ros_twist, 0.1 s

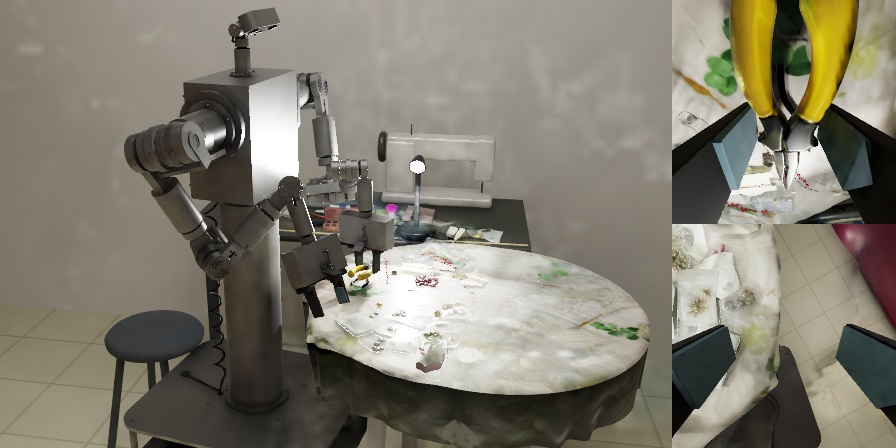R 325 -251 117, 40 -14 -91, -32 -95 0, 82. L 293 134 53, 5 3 -100, -96 26 -4, 46. Camera 857 -1679 869, -32 88 -34, 94 34 0

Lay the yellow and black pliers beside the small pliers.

right_twist: {linear: {x: 0.026, y: 0.230, z: -0.080}, angular: {x: 0.44, y: 0.65, z: -0.60}}
right_gripper: {position: 0.082}
left_twist: {linear: {x: -0.246, y: 0.038, z: -0.031}, angular: {x: 0.09, y: 0.10, z: 0.82}}
left_gripper: {position: 0.025}
